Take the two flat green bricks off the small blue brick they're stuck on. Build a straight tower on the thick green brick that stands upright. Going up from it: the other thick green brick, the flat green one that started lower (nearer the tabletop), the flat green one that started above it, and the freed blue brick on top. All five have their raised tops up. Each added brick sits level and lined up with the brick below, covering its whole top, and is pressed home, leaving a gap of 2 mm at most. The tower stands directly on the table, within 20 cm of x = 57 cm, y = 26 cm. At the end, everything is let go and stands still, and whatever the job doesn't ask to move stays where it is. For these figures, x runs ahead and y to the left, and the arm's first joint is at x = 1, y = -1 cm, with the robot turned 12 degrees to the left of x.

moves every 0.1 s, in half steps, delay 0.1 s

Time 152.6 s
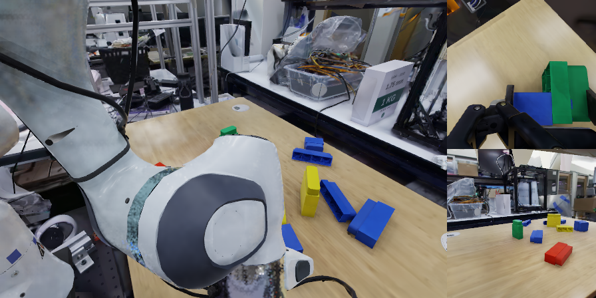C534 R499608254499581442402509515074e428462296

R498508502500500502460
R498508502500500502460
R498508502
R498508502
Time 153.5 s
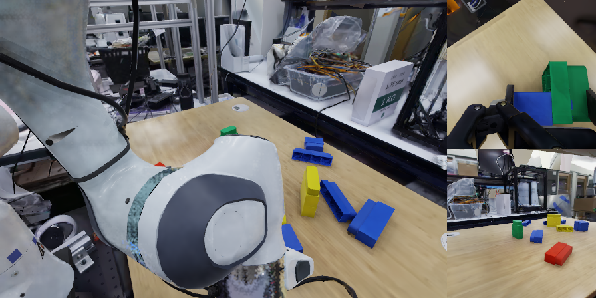C534 R499608254498581442402509516074e429462297

R473482595500546502490
R468480617498558502490
R468478625496564500490
R470478619496566500490
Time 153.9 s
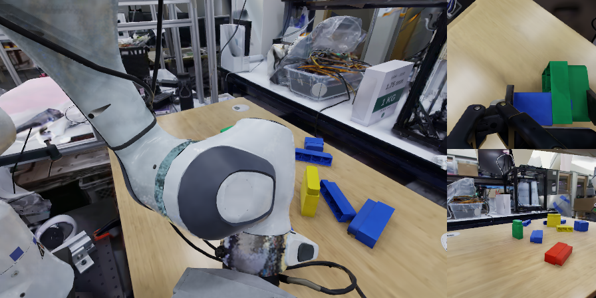C534 R495608267485582445408508537074e429462300

R472480613496568502490
R474482611498568502490
R474482611498568502490
R474484615498568502490
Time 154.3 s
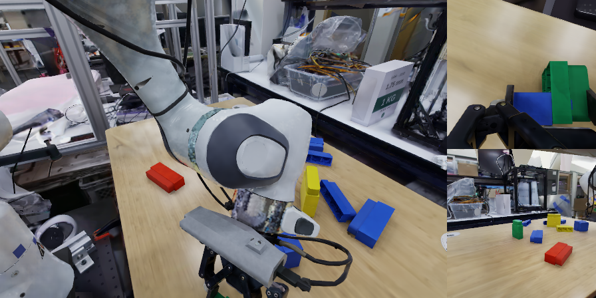C534 R490608286466582454428509569074e432464304

R472482617498568504490
R472482621498568504490
R470482623498568504490
R472484613500562504490
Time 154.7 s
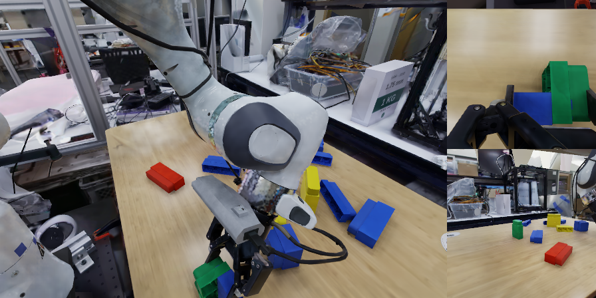C534 R486608302453582468456510589074e435466307

R473486605500556504490
R477494587500538506490
R480502575502524506490
R484504557502512506490
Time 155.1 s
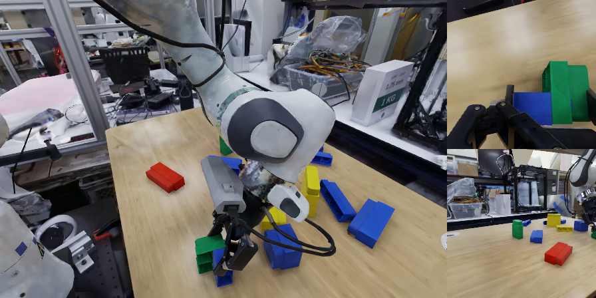C534 R484608313447582478477511597074e437467308

R485508544504508504490
R485508536504504504490
R485508534504504504490
R485508534504504504490
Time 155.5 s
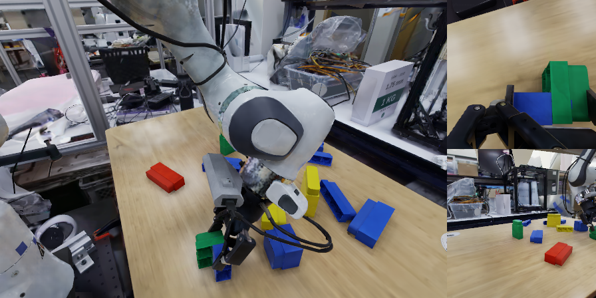C534 R484608314447582479479511597074e437467308

R485508534504504504490
R485508534504502504490
R485508534504502506490
R485508534504502506490
R485508534504502506490
R487508534506502504490
R485508534506502504490
R487508534506502504490
R485508534506502504490
R487508534506502504490
R493504518502502502490
R500498500500500500490
R498498500500500500514
R498498500500500500513
R498498500500500500513
R498496500500500500509
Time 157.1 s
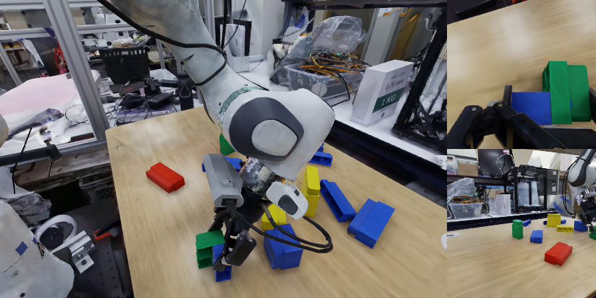C534 R484609314447582479479512597082e437467308

R498492502
R500486504
R502486504
R500486504
R500486502
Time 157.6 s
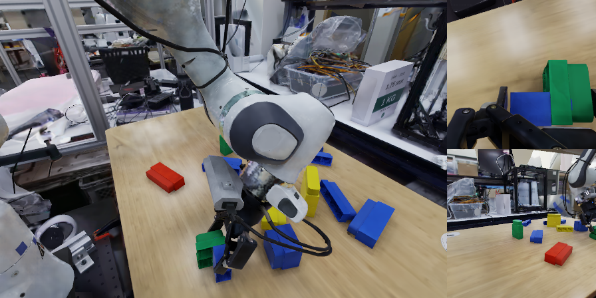C534 R484609314447582479479511597087e438467308

R498488502
R496492500
R492494498
R492498496
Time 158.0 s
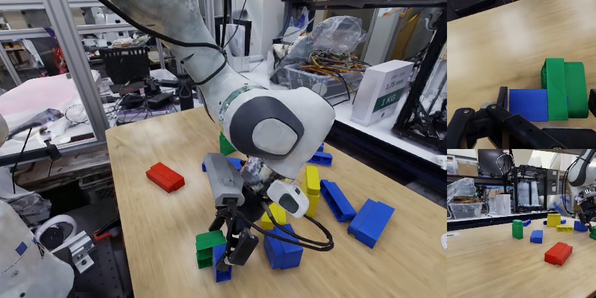C534 R484608314447582479479512597087e437467308

R500476502
R508452506
R512438510502484496500
R516436513506468490500
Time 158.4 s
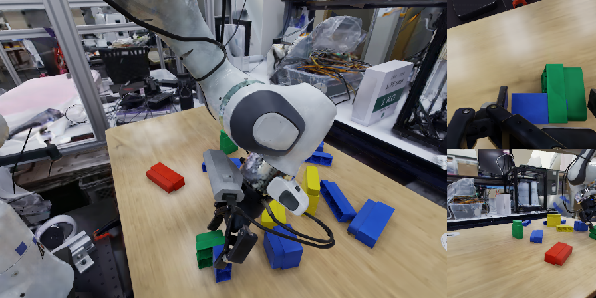C534 R484604314447582478479512597087e434465308

R512450512512450486500
R502466508513440484500
R496480504517434481500
R492488502521430481500
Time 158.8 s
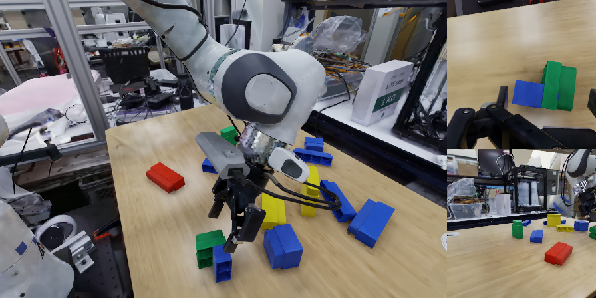C534 R487597316458586471460512591087e427462309

R492490500523428483500
R492490500523428483500
R492488502525428483500
R492486504526426485500
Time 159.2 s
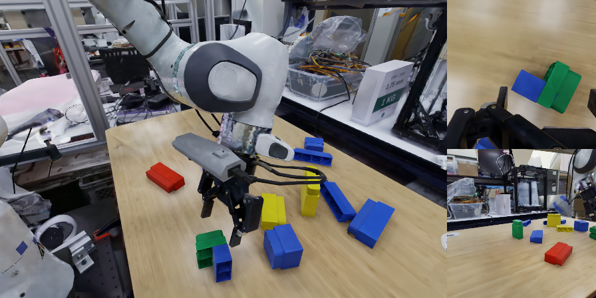C534 R487595316475591468434508574087e416458309

R490486504528426487500
R490484504528426489500
R490484504528428491500
R490484506530428493500
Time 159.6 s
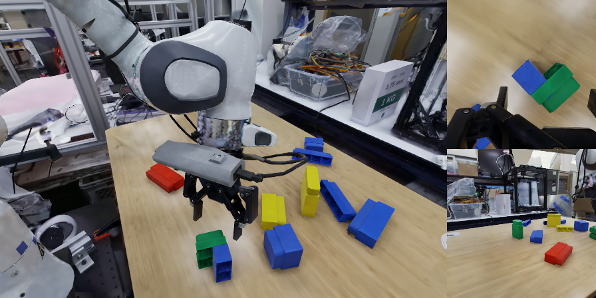C534 R487593315490596472412505548087e404455307

R490486510532430495500
R490486514534430497500
R490486514534430499500
R491486516534428501500
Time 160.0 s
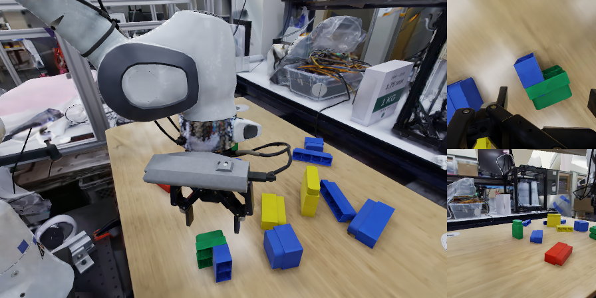C534 R485591315498599484401500513087e395455304

R493488516530434501500
R493490518528440501500
R495506518522458501500
R495522518516472499500
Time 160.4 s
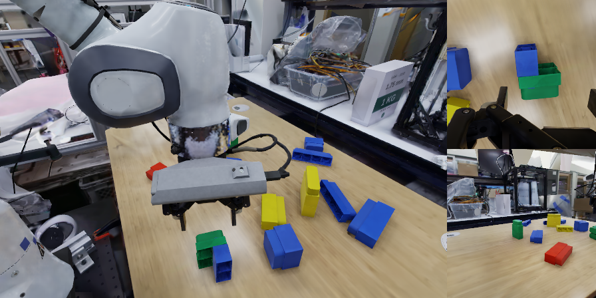C534 R484590315498600494401497484087e391455300

R499524516512484498500
R502520514510490498500
R506514514510494498500
R510510512508494498500
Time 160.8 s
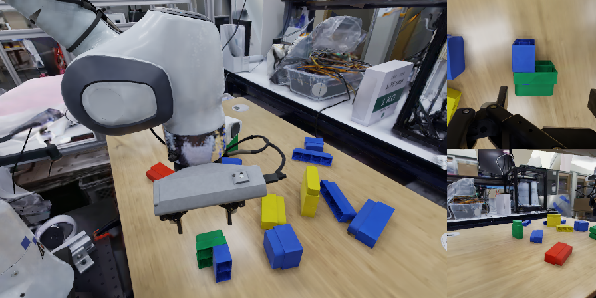C534 R482592316498600496402497479087e390455299

R510508512508496498500
R510508512508496498500
R508508510506496498500
R506506506
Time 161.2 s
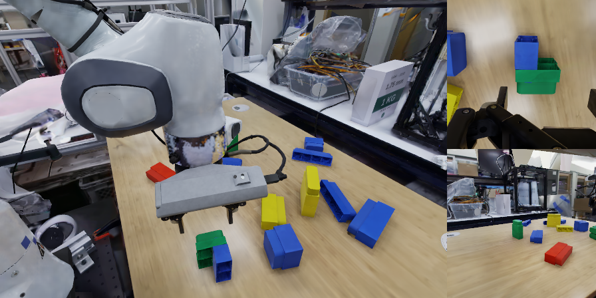C534 R483592317499600498402499478087e391455299

R504504502
hold
hold
hold
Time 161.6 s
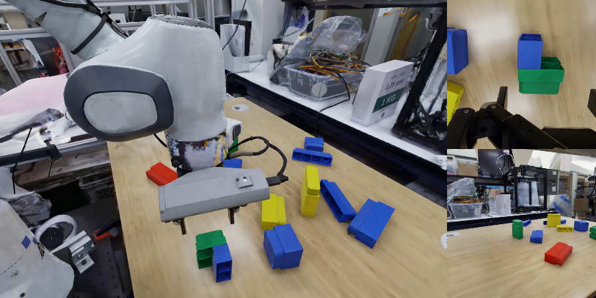C534 R483593317500600499403499477087e393455299

hold
R502510500
R502520498
R502538496
R502550494
R500558496500498502500
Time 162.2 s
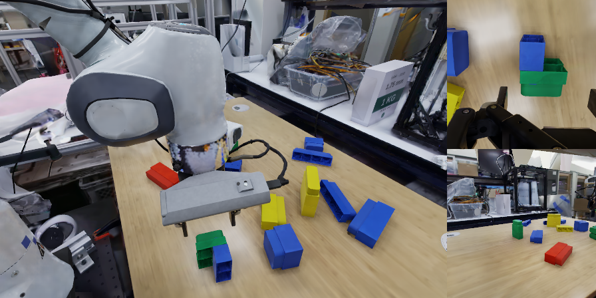C534 R484595317500600499403500477087e395455300

R500562496
R500558498
R500552498
R500542500
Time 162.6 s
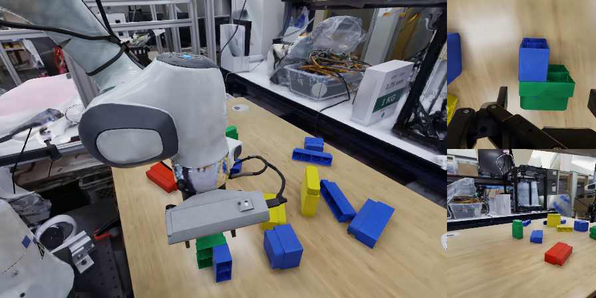C534 R484604317500600500403500476087e403455302

R500534500
R500524500
R502516500
R502508500
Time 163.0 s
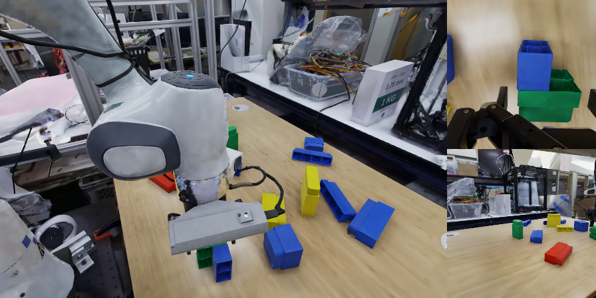C534 R484608317500600500403500476087e409456304

R502504502
hold
hold
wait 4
R502500500500500500460
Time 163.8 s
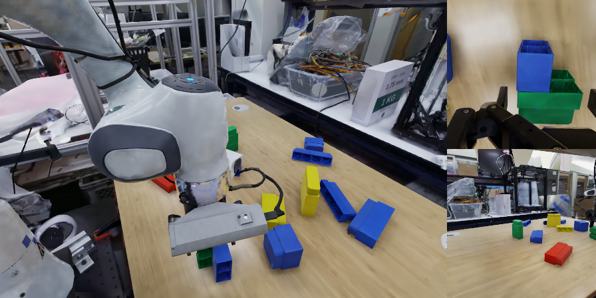C534 R484609317500600500403499476087e410456304

R502500500500500500460
R502500500500500500460
R502500500500500500460
R502500500500500500460
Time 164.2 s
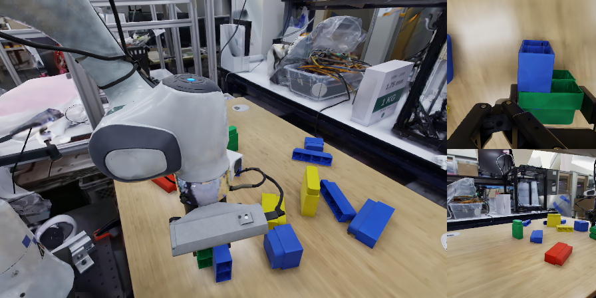C534 R484609317500600500403500476064e410456304

R500500500500500500460
R498500500500500500460
R498500500500500500460
hold
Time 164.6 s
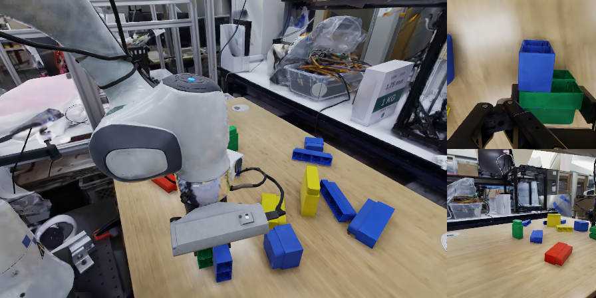C534 R484609317500600500403500476063e410456304

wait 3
R496500502488500496490
R494500506476500495490
R494502510466502491490
R492504512462504489490
R494506506472506493490
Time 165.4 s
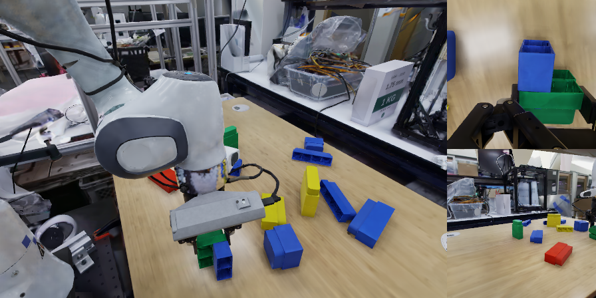C534 R484609319504599487404500474063e410456305

R496508500482506497490
R498508492488506500490
R500506488492506500490
R498506488492506500490
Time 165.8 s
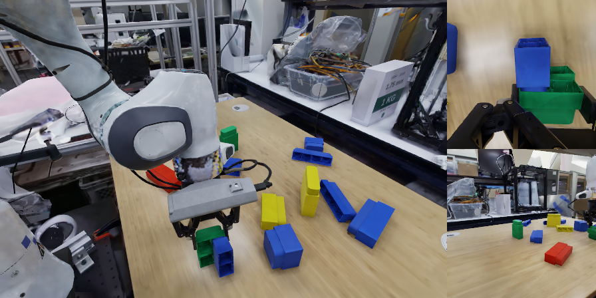C534 R483609320506598482403501474063e410456306

R498506488492506500490
R498506488492506500490
R498506488494506502490
R498506488
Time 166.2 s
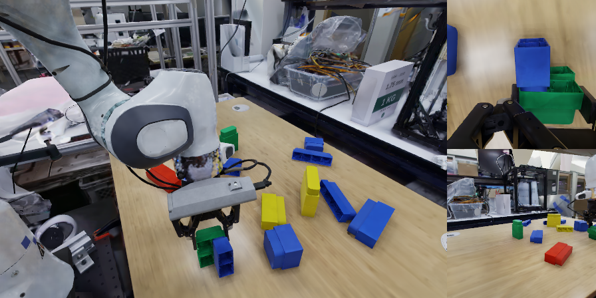C534 R483609320506598480403501475063e411456306

R498506490
R496506492
R496506494
R496506494
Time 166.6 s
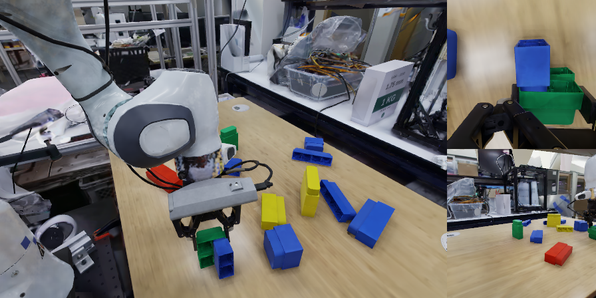C534 R484609319505598479403500476063e411456306

R496506494
R496506494
R496506494
R496506494
R496506494
R496506494
R496506494
R494506498
R494506500
R492506504
R492506506
R490506510
R490508512
R491508516
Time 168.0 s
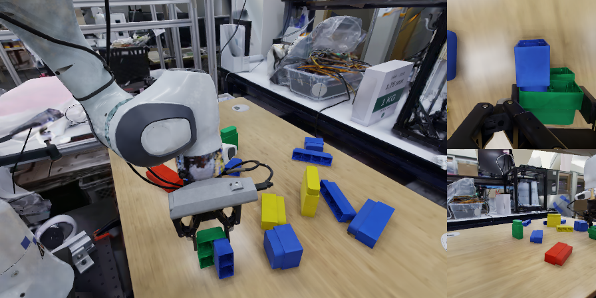C534 R484609319505598479403500477063e411456307

R489510518
R487510522
R487512526
R487512530
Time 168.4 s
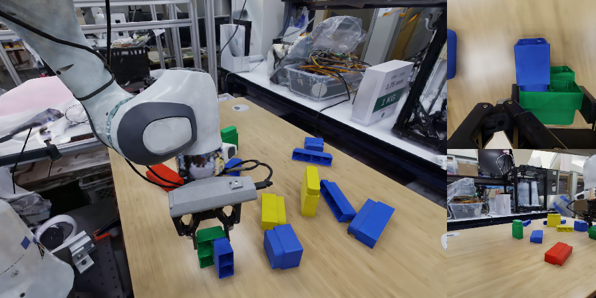C534 R483609320505597478403500477063e411457307

R487512530
R485508532
R485502534
R485494534
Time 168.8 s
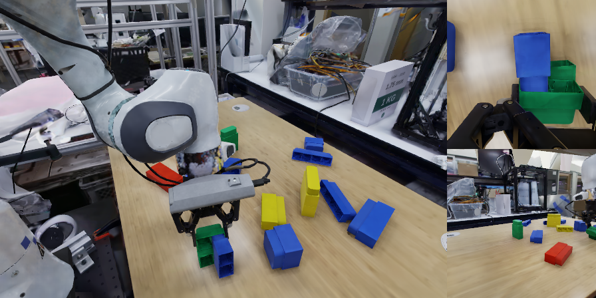C534 R483610323505597478403500477063e412457308

R487486532
R491484526
R497482520
R499482516
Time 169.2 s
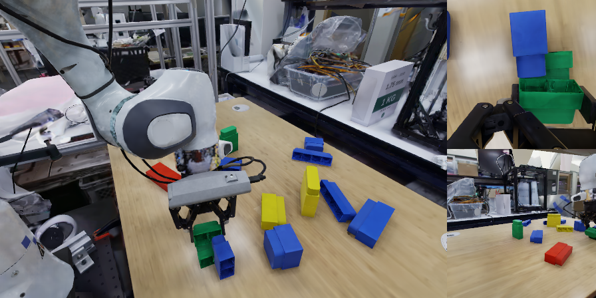C534 R481611325504597477403498476063e412457308

R501482516
R501482516
R501482516
R500482512
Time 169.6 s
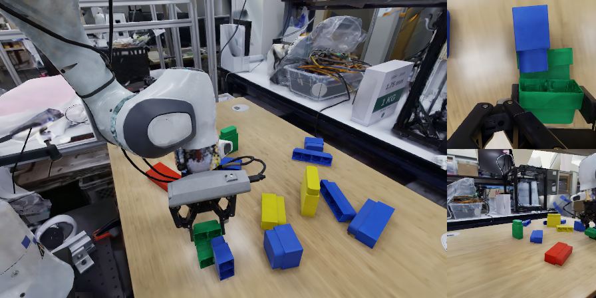C534 R481610326503597478403498477063e412457308

R500484506
R500488500
R498492498
R496498496
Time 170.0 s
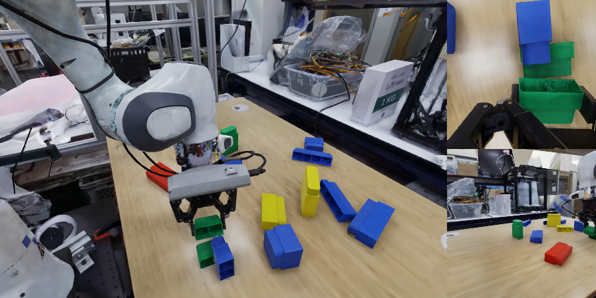C534 R482608327504598478403499477063e410456308

R494502496
R494504496
R494504496
hold
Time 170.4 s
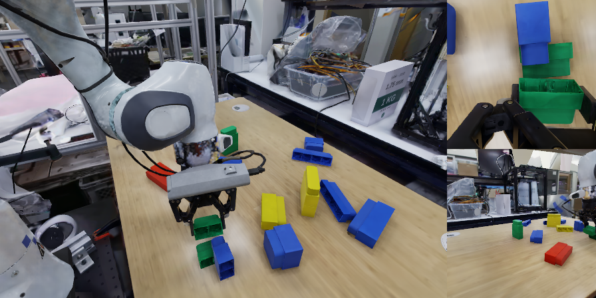C534 R481608327504598478403499477063e409456308

hold
hold
hold
hold
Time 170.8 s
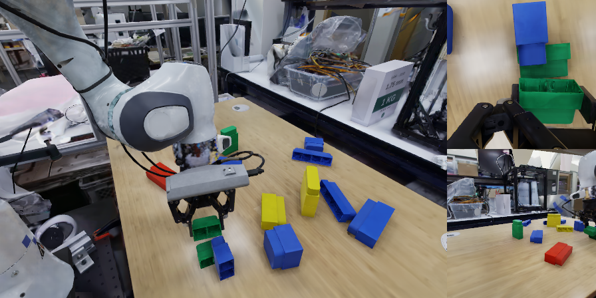C534 R481608327504598478403499477063e409456308

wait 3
R489494520
R475484537504500500490
R454488556506500502490
R436492564508498502490
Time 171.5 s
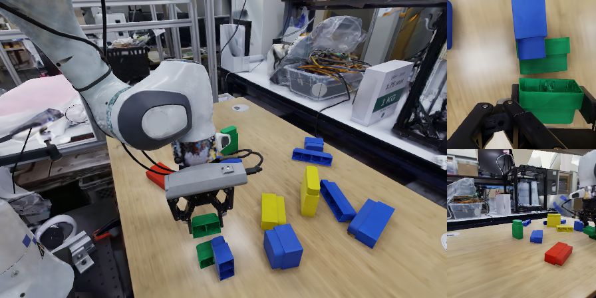C534 R479607330504598481403499477063e407456308

R424496566508498504490
R438498550506500504490
R445506546506500502490
R453512540506500502490
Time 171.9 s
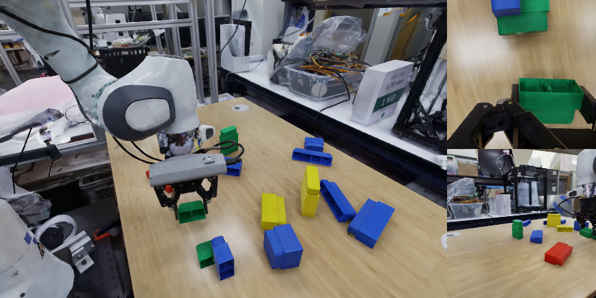C534 R469607339502599485403498477063e403455308

R457518537506500502490
R463518533
R475522525
R485526517
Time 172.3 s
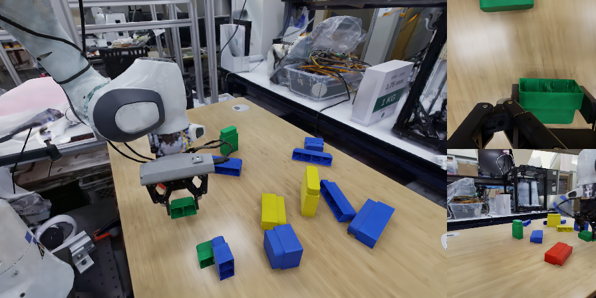C534 R464609343501599488403498475063e402455308

R490530512
R492532512
R496532512
R498530510
